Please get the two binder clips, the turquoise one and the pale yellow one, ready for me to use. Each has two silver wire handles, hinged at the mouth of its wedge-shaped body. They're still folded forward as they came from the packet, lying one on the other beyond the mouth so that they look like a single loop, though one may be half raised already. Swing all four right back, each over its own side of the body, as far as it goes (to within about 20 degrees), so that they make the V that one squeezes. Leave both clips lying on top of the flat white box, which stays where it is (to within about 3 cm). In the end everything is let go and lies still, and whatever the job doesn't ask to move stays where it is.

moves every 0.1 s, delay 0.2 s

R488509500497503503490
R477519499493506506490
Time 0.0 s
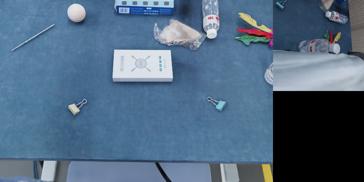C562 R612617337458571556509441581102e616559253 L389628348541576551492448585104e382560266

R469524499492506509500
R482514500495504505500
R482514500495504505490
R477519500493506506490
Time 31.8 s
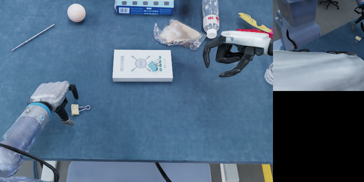C562 R545629336437543436425488565032e605560285 L451666328547588495502505600067e398580288

L492498504503491492491
L495498504502492493500
L495498504502492493492
L494498504503493493492
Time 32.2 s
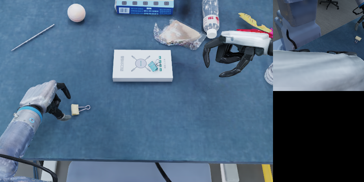C562 R545629336437543436425488565032e605560285 L448666329558581505489502599055e396582282

L494498504503493493500
L497499502502495496500
hold
L502500501
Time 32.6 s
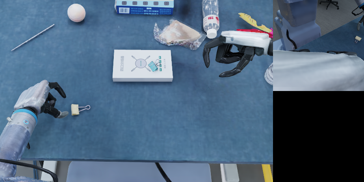C562 R545629336437543436425488565032e605560285 L445665330564575515478500597047e395583278

L501499502
hold
hold
hold
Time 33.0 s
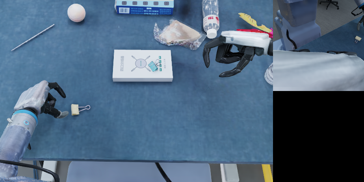C562 R545629336437543436425488565032e605560285 L445665331565575515477500597047e395584278

hold
L504508500
L507514500500501499500
L507512499
L505510499
L505510499
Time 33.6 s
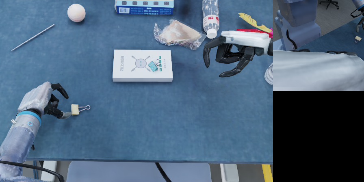C562 R545629336437543436425488565032e605560285 L447668331565574515478500597047e396587277

L506510499499501500500
L505508499
L503506499
L502506499
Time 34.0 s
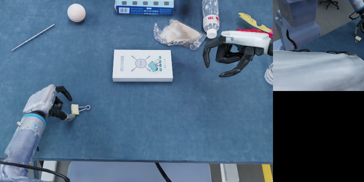C562 R545629336437543436425488565032e605560285 L448671331565574514478500598047e398589277

L501507499
L501507499
L501506499
L501503499
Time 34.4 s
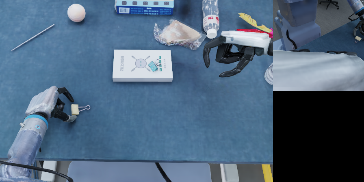C562 R545629336437543436425488565032e605560285 L449674331565574514478500598047e399590277

L500501498
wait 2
L499500500
hold
L499500500500500500490
L500501500500500500490
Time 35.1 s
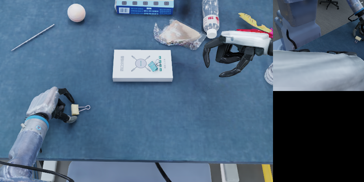C562 R545629336437543436425488565032e605560285 L449674331565574514479500598047e400591277

L500501500500501500491
L500501500500501500495
L500501500500500501484
L500500500500500500486
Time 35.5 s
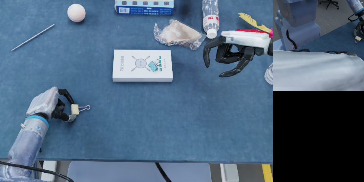C562 R545629336437543436425488565032e605560285 L449675331566574514479500598034e400591277

L500500500500500500489
L499500500500500500489
L500500500500500500489
hold
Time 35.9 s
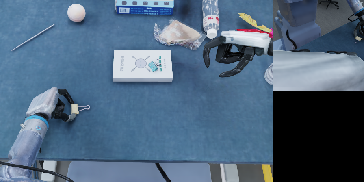C562 R545629336437543436425488565032e606560285 L449675331565574514479500598031e399590278

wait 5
R493503497500502502500 L501485500
R487505495499503504500 L503470499
R489504495498502504500 L501475502
R488504496499502504494 L506484500495498496490
R484505495499504505494 L512487497488497493490
R480506492497504506495 L519484497486497491490
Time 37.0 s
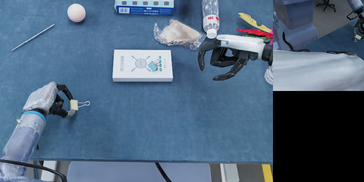C562 R541630334433540437428485568029e606563283 L451666330566574511479504598031e397585280

R481506493497504506500 L520485496485497491490
R481506493498504506500 L523486496484498491490
R481506493498504506500 L523486496484498491490
R481506493498504506495 L523485496485497491490
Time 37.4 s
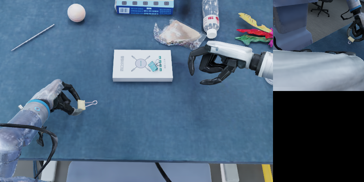C562 R534632332428534440432482571024e607567281 L458661328574567500477525594031e396578286

R481506493498504506495 L522486495485497491490
R482506493498503505500 L523486495484497491490
R483505493498503504500 L523485495484497490490
R486503494498502504500 L523485496485497490490
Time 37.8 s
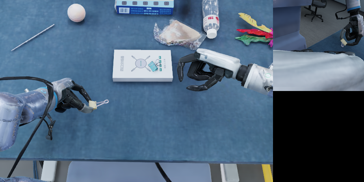C562 R526635329422527443437478575019e607574278 L467656325582557489478549584031e398568294

R488503494499502503500 L522486496484497491490
R488503495499502502500e499514490 L524485496484498491490
R488503494499501503500e499514490 L524484497485497490490
R488503494500501502495 L524485496484496490490
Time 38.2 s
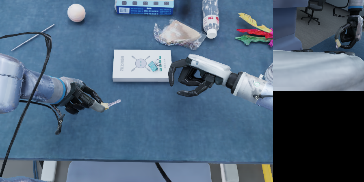C562 R521636327420522445441477577019e606578276 L476651322588542480483570569031e401556301

R488503494499501502495 L524485496484496491490
R493501497 L515491499491497494490
R494502497 L512492499492497495490
R493502496500501501500 L512493496490498495490
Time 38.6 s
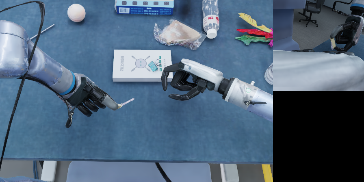C562 R516637324418520446442476578014e605583273 L485645320593526476490584553031e406548305

R492502496499501502500 L515491499490496494490
R495501498 L510494500494497496490
R496501499 L508495499495498497490
R496501498500501501500 L507496498494499497490
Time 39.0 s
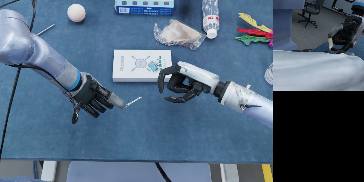C562 R514638323418518446443476579014e605585272 L490642319596517476495591542031e408547306

R495500498 L508496499494498497490
R496501498 L507496499495498497490
R496501499 L507496498495498497490
R496501498 L506496498495498497490
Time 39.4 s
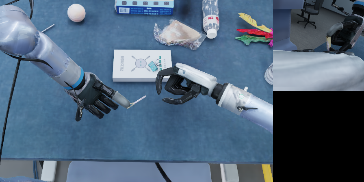C562 R513638323417518447444475579014e604586271 L492641318596512475497593536031e408549307

R496500498500501501500 L505497498496499498490
R498500499 L503498500
hold
hold
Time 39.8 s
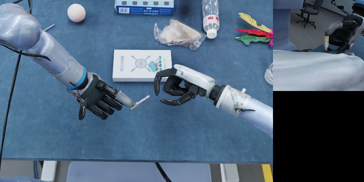C562 R511639322417517447444475579014e604587270 L494640318597508476500595530031e408551307

hold
R495501498500501501500
R490502496500501502500
R490502495
R493501496
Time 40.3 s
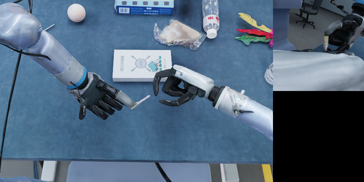C562 R510639322416517448445474580014e603588270 L494640318597508476500595530031e408551307

R495501497
R496501497
R497500498
R497500498
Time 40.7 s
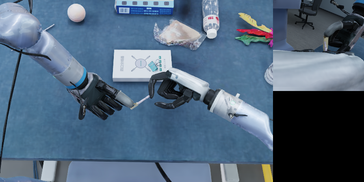C562 R508640321416516448446474580014e603590268 L494640317597508476499595530031e408551307

R498500495499504501500
R499501493499507502500
R500502491499509504500
R500502490500509504500
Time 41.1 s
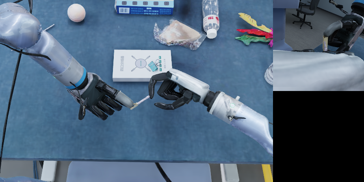C562 R508640320414515452450474582014e602591265 L494640317597508476499595530031e408551307

R500503489499510503500
R499503489499510503500
R498503490499509504500
R497503490499509504500
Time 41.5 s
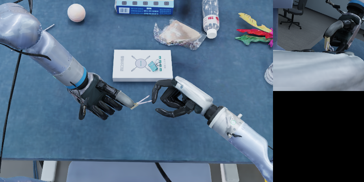C562 R509641317407512465463472589014e600597252 L494640318597508476500595530031e408551307

R502502491500507503494e490507474
R507502492500504502494e496501483
R507499503 L499501498
R502496510500502500505 L498502498
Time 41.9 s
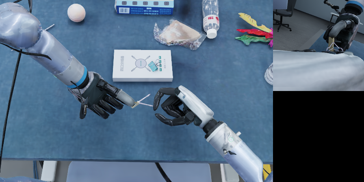C562 R509642313403507476475471592006e596600242 L495639318597507477500595530031e408551307

R500495513 L498502498
R499496510 L498501499
R499497508500501501500
R498497507
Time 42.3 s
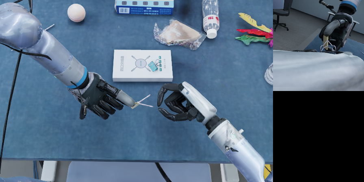C562 R511641317403507478477471593003e596601241 L495639318597507476500595530031e408551307

R497498506
R496498506
R496498506
R497498504
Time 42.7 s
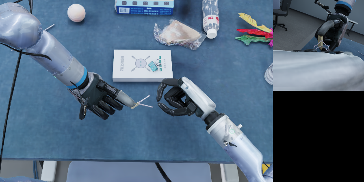C562 R510640320402506479478471593003e596601242 L495639318597508476500595530031e408551307

hold
hold
hold
R496500499500496499496
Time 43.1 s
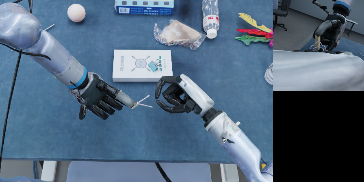C562 R509639321402506479478471593003e595601244 L494640318597508476500595530031e408551307

R494499498500493498500
R494501497500495498500
R494501497
R496501498500499499520
R499500499500500500520
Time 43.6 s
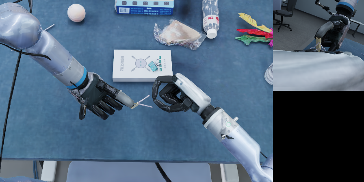C562 R507639320404508473472471592000e597601247 L494640318597508476500595530031e408551307

R500500500500500500525
R500500500500500500517
R497500500500499500518
R494500499500499500512
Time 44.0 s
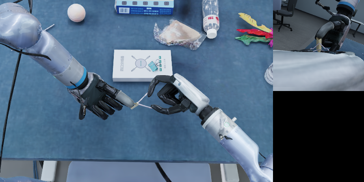C562 R507639320404508473472471592023e596601247 L494640318597508476500595530031e408551307

R491501499500500500514
R490501498500500499511
R489500497500499500510
R488500497500499500507
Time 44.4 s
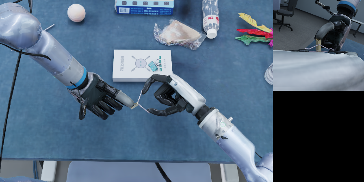C562 R504639320404508472471471591039e595602247 L494640318597508476500595530031e408551307

R487502496500500500493
R487502496500500500492
R492501497
R494501497499499500489
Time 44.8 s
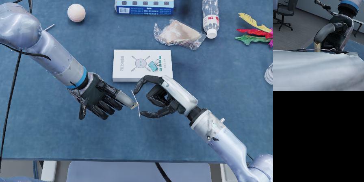C562 R499639319404509472471471591044e593604246 L494640318597508476500595530031e408551307

R493501497499499500489
R493500497
R493500497500500500489
R493501497500500500488
